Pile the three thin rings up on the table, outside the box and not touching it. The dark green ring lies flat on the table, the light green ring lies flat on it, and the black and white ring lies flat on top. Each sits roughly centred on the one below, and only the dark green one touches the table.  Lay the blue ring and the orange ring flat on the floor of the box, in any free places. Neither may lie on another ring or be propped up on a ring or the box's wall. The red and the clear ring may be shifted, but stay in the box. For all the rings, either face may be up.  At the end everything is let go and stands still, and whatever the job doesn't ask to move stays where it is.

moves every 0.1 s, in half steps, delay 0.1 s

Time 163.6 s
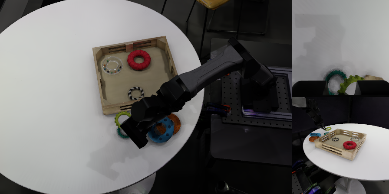C560 R485757370436577493435452559010

R496498499
hold
hold
hold
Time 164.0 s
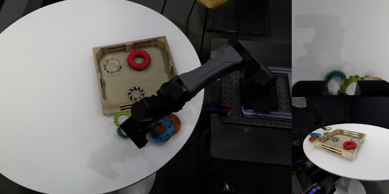C560 R485756370436576493436451559010

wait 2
R510510500500498490500
R521520499499496479500
R516524492496496474500
R511518488494496472500
R509514490497498479500
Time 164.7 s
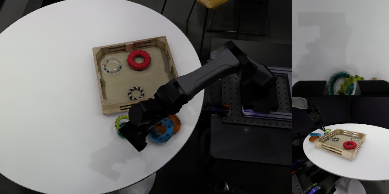C560 R485762367442581490430457558010

R512518501498502481500
R518516510502504484500
R516512512501504488500
R511500513500504492500
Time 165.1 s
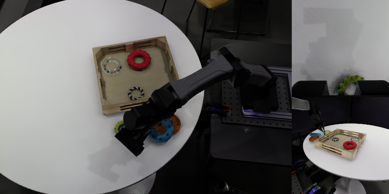C560 R485766366447584490427461556010

R510492511499506494500
R509492512499506494500
R509490512499506496500
R510490511499506496500
R510490511499506496500
R509492512499504496500
R508492510
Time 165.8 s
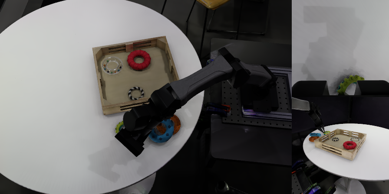C560 R486766366448585490427462557010

R504492509
R504492507
R503492505
R501492502
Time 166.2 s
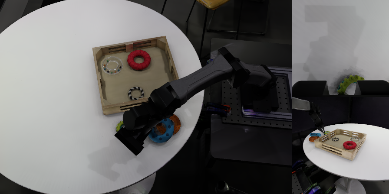C560 R486766367449586490427463558010

R501492502
R500492500
R500492500
R500492500
R500492500
R500494500
R500494500
R500494500
R500494500
R500494500
R501496502
R503498503500500500500
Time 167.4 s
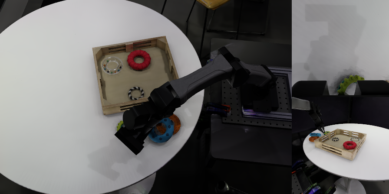C560 R487766368450586491427464558010

R505498503
R505500503500500498500
R503502503
hold
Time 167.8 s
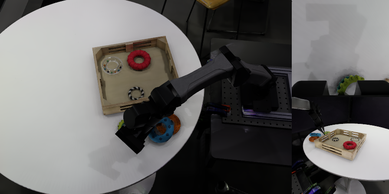C560 R488765368451587491427464558010

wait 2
R504500501
R505498503
R505498503502500500525
R501498502500500502525
R500500500500500502517
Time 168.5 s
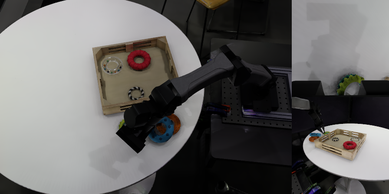C560 R489765369452587491426465558036

hold
R495498497
R495498497
R495498497
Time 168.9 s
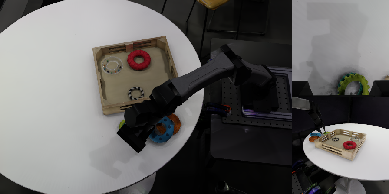C560 R489765369452587491426465558034

R495498497
R495488495499500506500
R493476494496500507500
R484436482483508521500
R473398467470516532500
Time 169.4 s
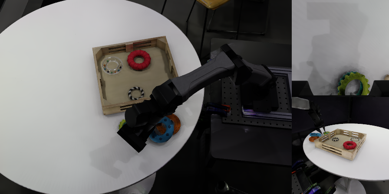C560 R489764369451587491427465559034

R464388506452540536500
R456392545437562539500
R468410599433576533500
R471424631431582529500
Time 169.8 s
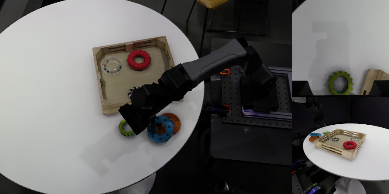C560 R488747376435575486449471581034

R490446639436578526500
R506460631441570525500
R525510611456558512500
R530548598467550502500
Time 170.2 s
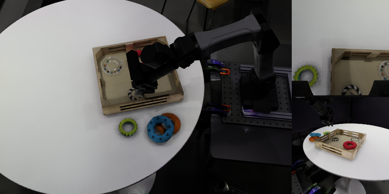C560 R492742403425566498490491599034

R525574568477536494500
R523586549484526488500
R511562525490516491500
R502534511492508498500
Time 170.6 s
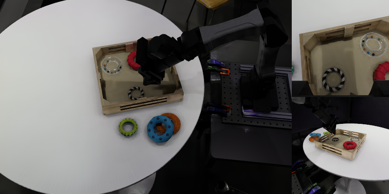C560 R499753414430572505506498600034

R489512502493504503500
R486504497495502505500
R486500497497502505500
R487500495
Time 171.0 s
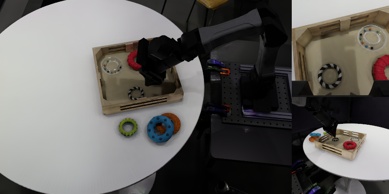C560 R500756415432573505508500600034

R488502497
R489502495
R491502496
R495504497
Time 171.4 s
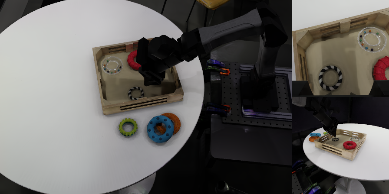C560 R498755415430571505509501600034

R497506497
R499508498
R500508498
R500508498
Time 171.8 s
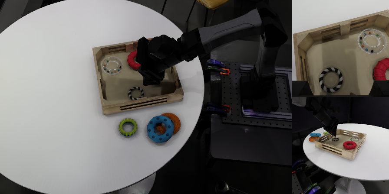C560 R498755415429571505509502600034

R500508498
R500508498
R500508500
R500508500
R500508500
R492512500
R483514502
R465522502501500496500
R444520503500502498500
R439520504500502498500
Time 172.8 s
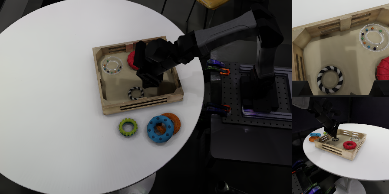C560 R495761415433574506509501600034

R451524507500502498500
R471524508501502496500
R483522510501502496500
R486508509
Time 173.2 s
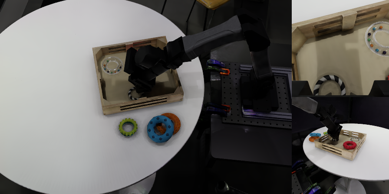C560 R492768414436577506509500600034

R486500509500502500500
R486502509
R486500509
R488500509
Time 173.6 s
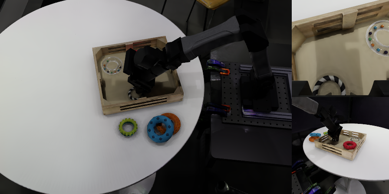C560 R491768414436577506509500600034

R489500510
R489500510
R492500508
R497502505
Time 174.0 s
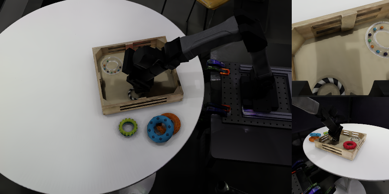C560 R490768415436577506510500600034

hold
hold
hold
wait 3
R502500500500500500473
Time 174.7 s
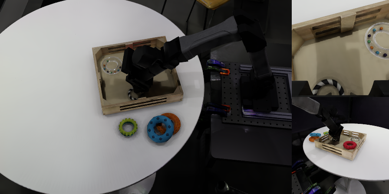C560 R489768415436577506510500600034

R502500500500500500473
R502500500500500500486
hold
hold
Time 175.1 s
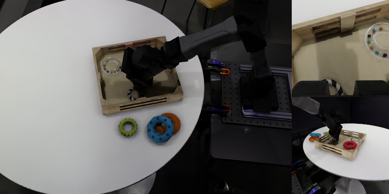C560 R489768415436577506510501600008

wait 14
R502498500
R502494500
R502486500500500502500
R502476500501500504500
R500460498500500508500
R500444498499500512500
R507418496498498516500
R516394493500498518500
R510372467499490520500
R506364442497484520500
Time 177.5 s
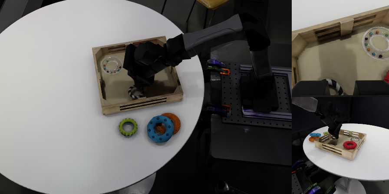C560 R490760415432573505510502600008

R487386396499474514500
R472398358497464512500
R465422336498462510500
R465464334500462502500
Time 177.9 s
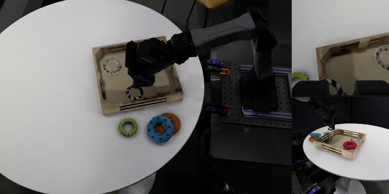C560 R486743397425566495496503600008

R477522361504468491500
R488552386506474485500
R498560432506482485500
R499550459505488487500
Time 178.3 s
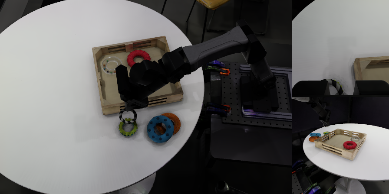C560 R483750378430570486483502598008

R499526477502492492500
R495508485500492498500
R495494485500492502500
R496486483500492502500
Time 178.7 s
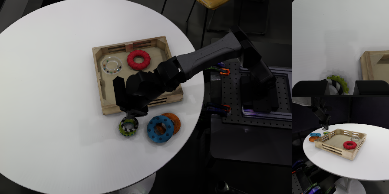C560 R483755377434574487482501598008

R493486484500494502500
R493486484498494501500
R493486484498494501500
R495488485498494501500
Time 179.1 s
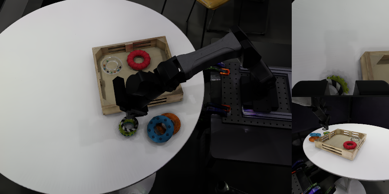C560 R483755377433573487482501598008

R497490487500494502500
R500496492
R499500494
R501502494
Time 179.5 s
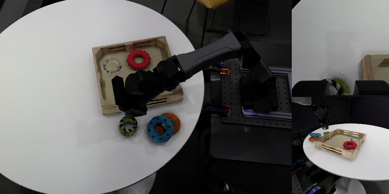C560 R482753376433573486480501598008

R501502496
R503500497
R501498496
hold
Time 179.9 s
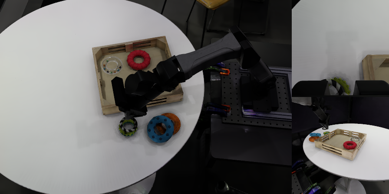C560 R482754376433573485480501598008

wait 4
R497506512500502500500
R497512522500504498500
R496530528501506494500
R496550528502506490500
R496554528503506488500
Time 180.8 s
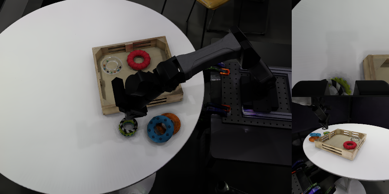C560 R482754376434573485479501598008

R496554524503506488500
R498536518502504492500
R501518515
R499508514
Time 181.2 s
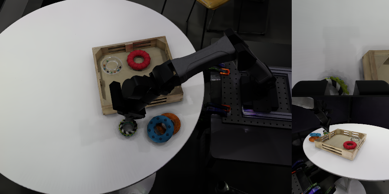C560 R482761377437576487481500598008

R499506514
R499506514
R499506514
R499506514
R500506510
R503506505
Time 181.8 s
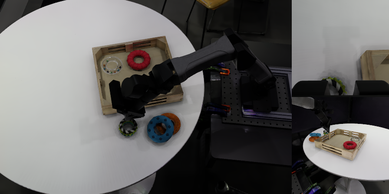C560 R481761379437576488482501598008

R504506501
R504506499
R504506499
R502504499
hold
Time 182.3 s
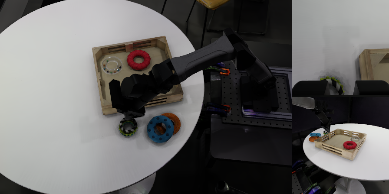C560 R482762379437577488482501598008

hold
hold
hold
R500498498500500502525
R500498498500500502525
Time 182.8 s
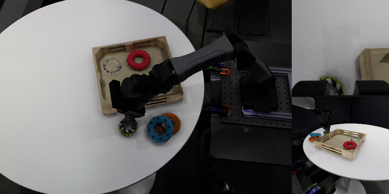C560 R482762379438577488482500598016

R499496498500500502517
R495490497
R495488497
R495488497
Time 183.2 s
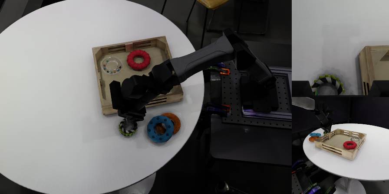C560 R483763380438578488482500598032

R495488497
R494488499
R495478497
R497470495498500508500
R522450501498500501500
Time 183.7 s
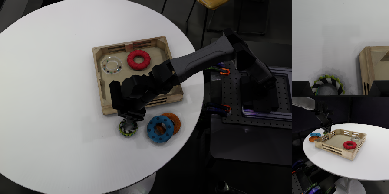C560 R482763379438578488482500598032

R547430509499502496500
R605416508503500478500
R655412506507498463500
R663416495507496463508
R651424488506494466508
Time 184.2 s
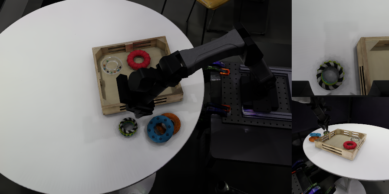C560 R496751380445583489481500598035

R614456488507494471507
R584486493506496473500
R556502499507498479500
R543506502506500483500
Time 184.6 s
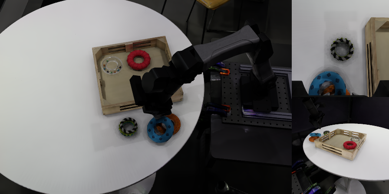C560 R508747377454588489477500597041

R531502501503500488500
R524500502502502490500
R520498501502502492500
R520498501502502492500
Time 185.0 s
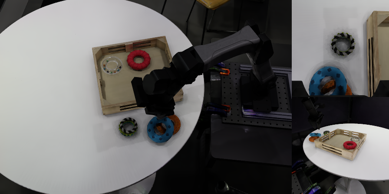C560 R510748377456589490477500597041

R520498501502502492500
R520498501502502492500
R516498502501500494500
R508496500
R502494500
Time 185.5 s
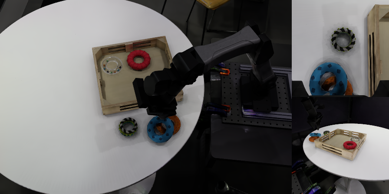C560 R512748377459591491477499597041

R498492500
R498494500
R498498500
hold
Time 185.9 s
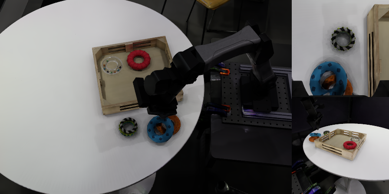C560 R512747377459591491477499597041

hold
R492506498
R484512498500502498500
R468530497
R452548495501504494500
R465578500505504487500
R481594504509504480500
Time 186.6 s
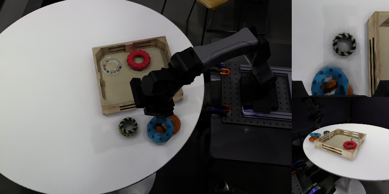C560 R507749375459591491477500597041

R499586512509504480500
R507570516508502481500
R508554516508502485500
R510550517507502487500
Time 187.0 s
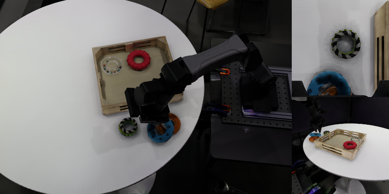C560 R507756375464593493477499597041

R510550517507502487500
R510548517505502487500
R507544516505502489500
R505542515505502489500
